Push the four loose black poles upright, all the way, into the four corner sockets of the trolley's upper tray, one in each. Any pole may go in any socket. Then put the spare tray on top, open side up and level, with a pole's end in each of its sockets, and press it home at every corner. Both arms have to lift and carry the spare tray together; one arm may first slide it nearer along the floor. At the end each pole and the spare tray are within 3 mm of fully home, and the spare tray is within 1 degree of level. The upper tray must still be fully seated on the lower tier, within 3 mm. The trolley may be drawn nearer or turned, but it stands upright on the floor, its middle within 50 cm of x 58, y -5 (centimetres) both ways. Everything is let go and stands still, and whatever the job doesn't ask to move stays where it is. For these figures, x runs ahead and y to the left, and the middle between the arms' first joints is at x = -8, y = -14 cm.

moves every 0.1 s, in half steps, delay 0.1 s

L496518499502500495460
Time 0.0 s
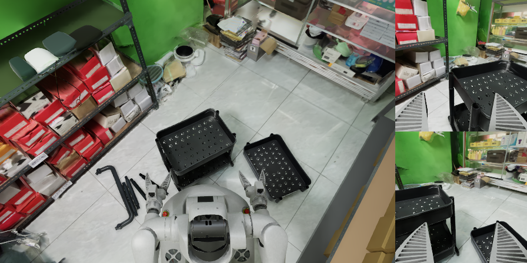C559 R567816373501538592600499499119e552764210 L436812368495536593600501505118e442760205

L489534498505498492460
L476562498508496482460
L469578496511496473469e489536517
L456598501505492462478e480552526
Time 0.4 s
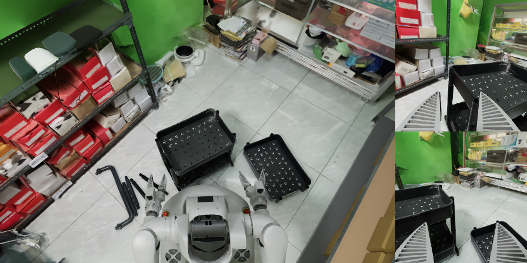C559 R567816373501538592600499499119e552764210 L432823367497532595599488507051e442764207

L447612506501492455495
L447616517491488452500
L447618525483486453500
L455618535475484460500
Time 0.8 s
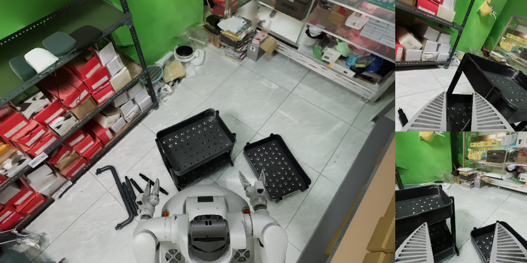C559 R567816373501538592600499499119e552764210 L422844367500536593591460515044e438774213

L457620541470482468500
L465618544466480476500
L468618546462480484500
L475616547459482493500
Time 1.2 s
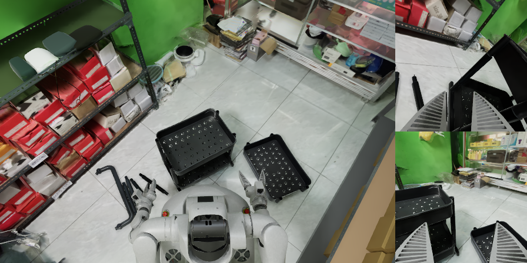C559 R567816373501538592600499499119e552764210 L413869373496557582577449539044e435789226

L478616551458482502500
L485616552458482509500
L485616552458480513500
L492616550457476516500
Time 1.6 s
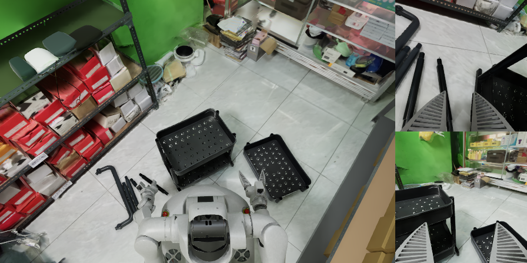C559 R567816373501538592600499499119e552764210 L408895379484579559571468563044e437804249

L500614547458472519500
L508600546467476516500
L514586544479478512500e517506634
L508566533488486509500
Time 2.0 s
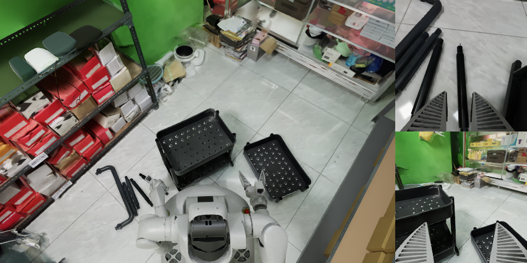C559 R567816373501538592600499499119e552764210 L407918385465589531561496579044e443812278

L501552525496494506500
L495534517
L496522512499498503500
L496508508
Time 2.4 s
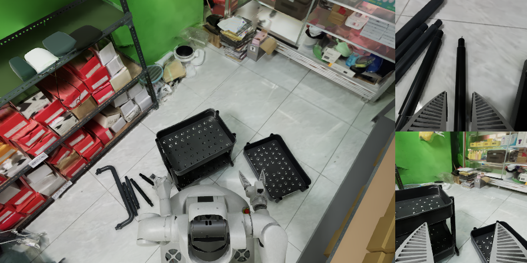C559 R567816373501538592600499499119e552764210 L408928388461589525557502582044e443811291

L498500507
L497498503
hold
hold
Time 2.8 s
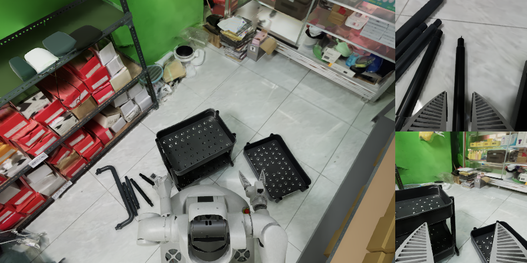C559 R567816373501538592600499499119e552764210 L408929389460588525557502582044e442811293

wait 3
L494514502
L489528506
L484540510
L483544512
L485538512
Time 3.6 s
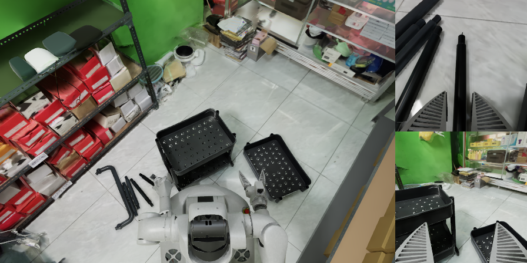C559 R567816373501538592600499499119e552764210 L406935389460588524557503582044e440810298

L487530511
L491522510
L496518506
L498512505
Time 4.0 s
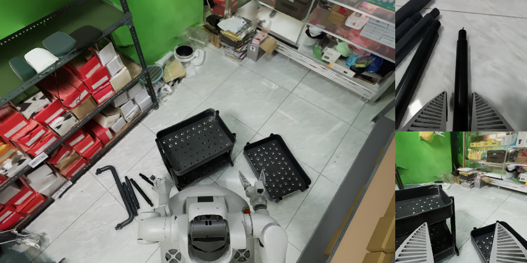C559 R567816373501538592600499499119e552764210 L404942390460588524556503582044e437807306

L499508504
L498502505
L499502503
L499500503502500499460
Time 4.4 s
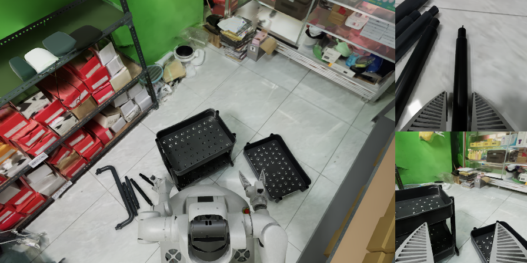C559 R567816373501538592600499499119e552764210 L404943391460588525556503583044e436806309

L501500502502500499460
L500500500499500498472
L502502499499500498475
L500500500500500500475
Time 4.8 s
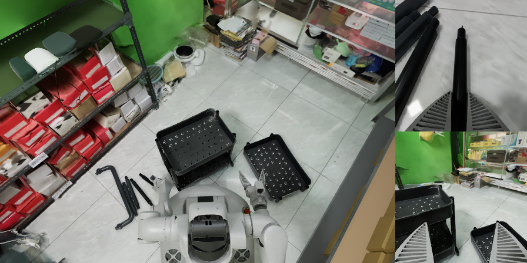C559 R567816373501538592600499499119e552764210 L404943391460588525557502582025e436806309

L500500500500500500475
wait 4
L498482501
L497462503501500497490
L495434498502502499490
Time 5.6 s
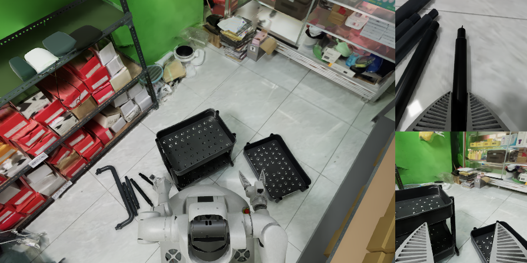C559 R567816373501538592600499499119e552764210 L403940392461588525557502582025e436807306

L494416489503504501490
L493392498508514510490
L491376505512524517490
L490370512513530525490
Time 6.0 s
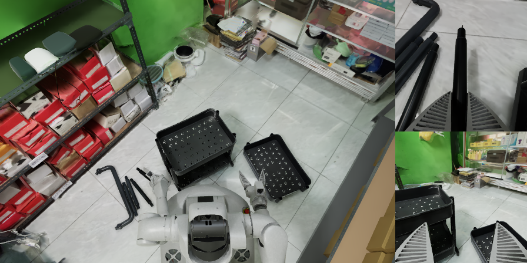C559 R567816373501538592600499499119e552764210 L402921395460585533562499578025e439811290

L481368518514532533490
L484370531516536539490
L486374537519540542490
L488378543520540544490
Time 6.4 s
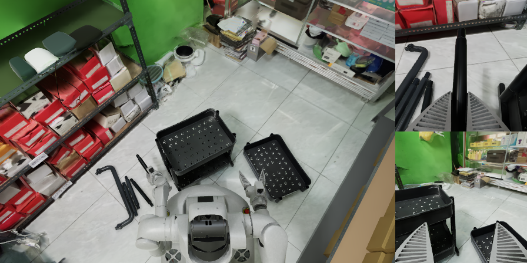C559 R567816373501538592600499499119e552764210 L401894401452570553579508561025e435810275

L488380545518538544490
L494382549516538545490
L499382551519538546490
L504386552519538546490
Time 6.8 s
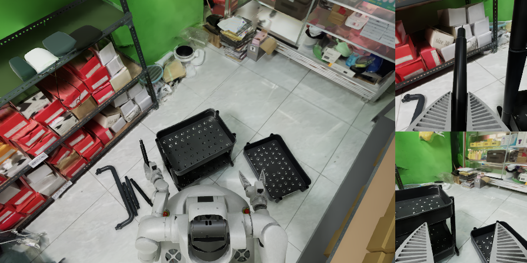C559 R567816373501538592600499499119e552764210 L401868413452544576588530537025e421806268

L508388552517540547490
L513390555515538548490
L518390555516538550490
L527394558516538550490
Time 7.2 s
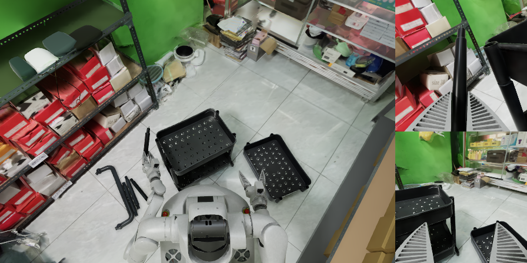C559 R567816373501538592600499499119e552764210 L403849422462524589583552521025e409800269

L532396561514538550490e444460529
L544404563514536550490e452462538
L550410563513536548490
L562420567512536551490
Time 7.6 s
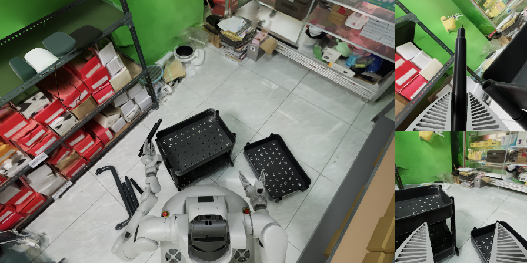C559 R567816373501538592600499499119e552764210 L411831434482506598564576507025e398792276

L570422570513534553490
L581430573513532553490
L584432574515532552490
L590438574512532551490
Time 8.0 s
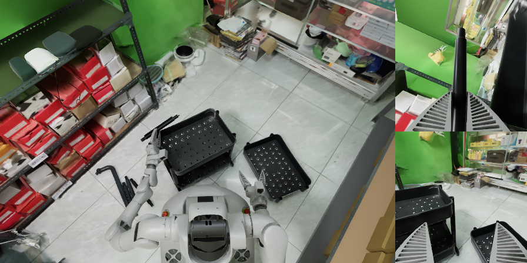C559 R567816373501538592600499499119e552764210 L428819446506497600534594501025e392785289

L593440575513530553490
L597442575513530553490
L599442575513530553490
L601440574513528555490
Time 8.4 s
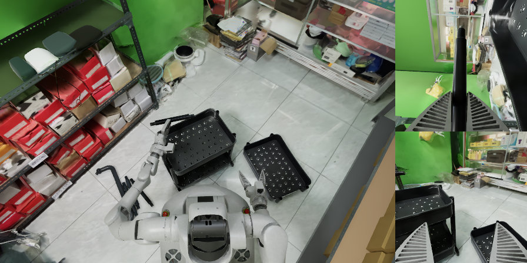C559 R567816373501538592600499499119e552764210 L449812459530497595498600503025e392780305

L603442573513526555490
L605442573513524553490
L609442571511524554490
L612442568511524555490
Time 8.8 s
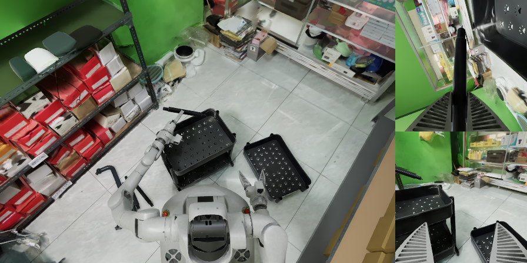C559 R567816373501538592600499499119e552764210 L470806472547507588461591513025e395772322

L613440566513524555490
L612442562513522555490e556446590
L612444557511518555490e563440588
L615450548512518557490
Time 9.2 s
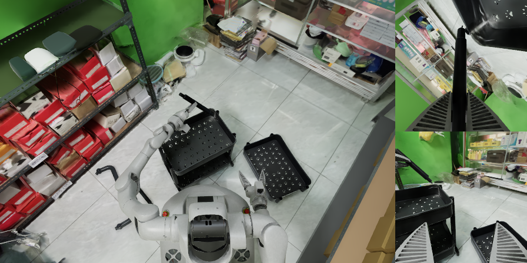C559 R567816373501538592600499499119e552764210 L491800483554523581431568526025e405762340

L614446544512518557490
L606446540514514557490
L608448533515514558490
L595458523512512551490
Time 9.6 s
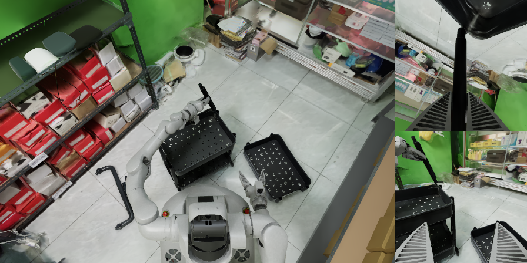C559 R567816373501538592600499499119e552764210 L511795491549539578414533538025e421748355

L583460517512508545490
L559474511510506533490
L546480505509506524490
L521500505505502513490
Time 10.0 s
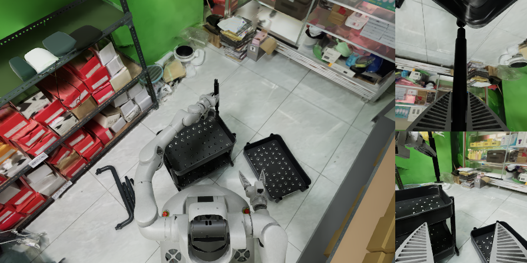C559 R567816373501538592600499499119e552764210 L525791494541546578410505544025e437736361

L511512500
L501516502
L500514500
L502508499
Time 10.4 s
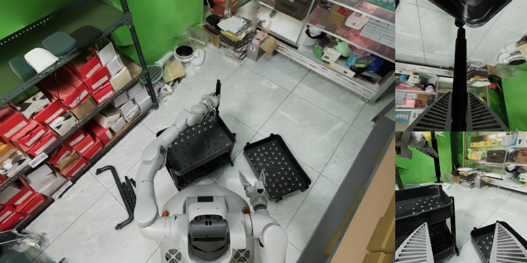C559 R567816373501538592600499499119e552764210 L526792494540547579410501544025e440736362

L502504499
hold
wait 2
L506504498
L507506495
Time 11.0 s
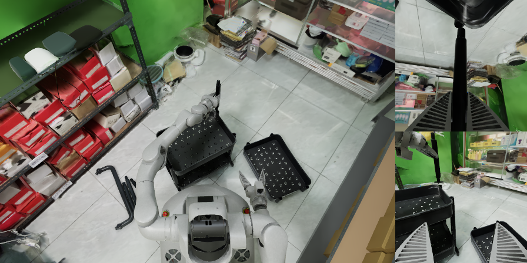C559 R567816373501538592600499499119e552764210 L526793494540547579410501544025e440736362

L508508493502502499490
L507506491
L502506495
L499506498
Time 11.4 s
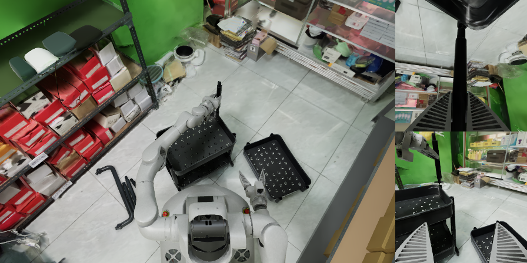C559 R567816373501538592600499499119e552764210 L528795493541546579411501545025e440738362

L498510501
L498512501
L498508501
L500508500
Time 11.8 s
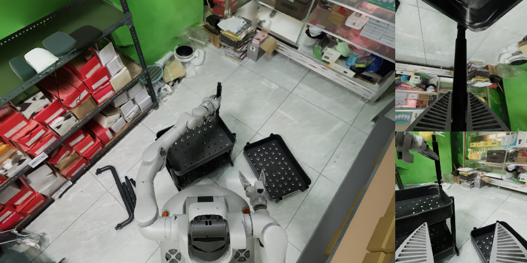C559 R567816373501538592600499499119e552764210 L528796493541546579411501545025e440738362

L500510500
L500512500
L502510499
L502510499
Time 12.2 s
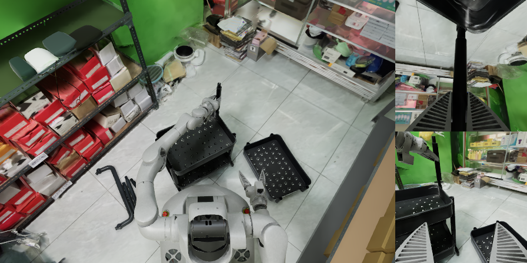C559 R567816373501538592600499499119e552764210 L527798493540546579411501545025e440739362

L502510499
L502510499
L502512499
L502512499
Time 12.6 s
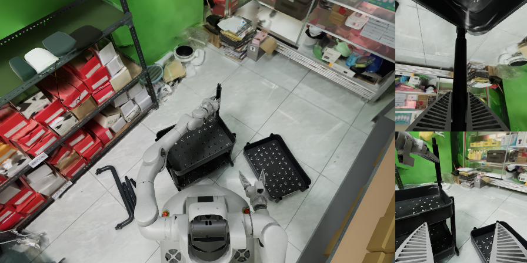C559 R567816373501538592600499499119e552764210 L528800493540546579411501545025e440740362

L502514499
L502510499
L502508499
L502510499
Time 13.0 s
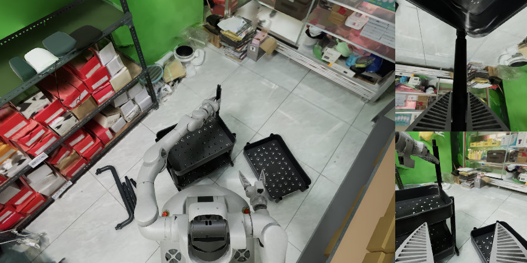C559 R567816373501538592600499499119e552764210 L528802493540546579411501545025e441741361

L502512499
L502512499
L502510499
L502512499
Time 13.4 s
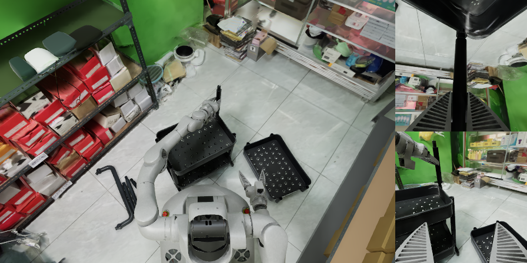C559 R567816373501538592600499499119e552764210 L528803493540546579411501545025e441742361

L501516497
L501516497
L499516496
L499518496
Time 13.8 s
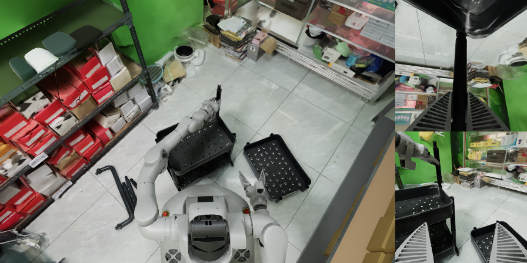C559 R567816373501538592600499499119e552764210 L528804493541545579411501545025e442742361

L499516496
L499514498
L499512498
L499512498
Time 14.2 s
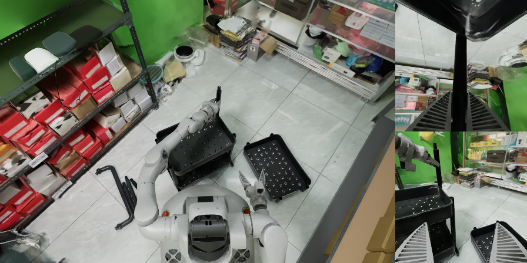C559 R567816373501538592600499499119e552764210 L528806493541546579411501545025e442743361

L499512498
L500512500
L500512500
L499516498
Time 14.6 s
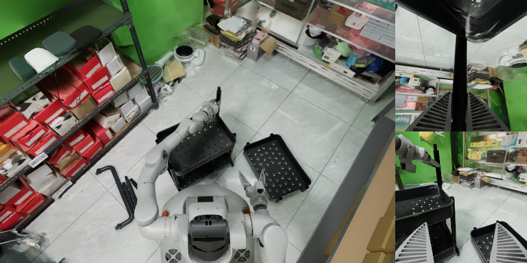C559 R567816373501538592600499499119e552764210 L528807493541545579411501545025e442744361

L499518496
L499520496
L500500500500500500490
hold
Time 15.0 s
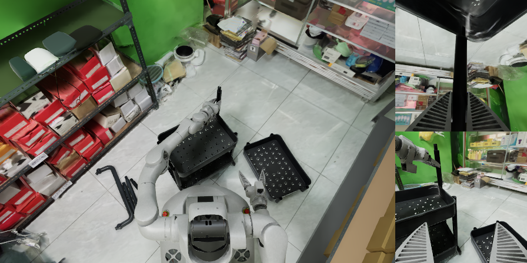C559 R567816373501538592600499499119e552764210 L528807494541545580411501545025e443744361

hold
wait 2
L498502501500500500524
L498502501500500500524
L500502500500500500522
